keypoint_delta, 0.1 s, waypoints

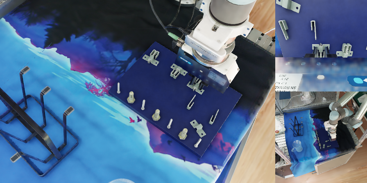R 203 687 416, 0 100 1, -80 -1 59, 19. Camera 725, 5 87 49, 100 -5 0

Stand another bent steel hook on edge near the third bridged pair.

R500489498503501497496501502
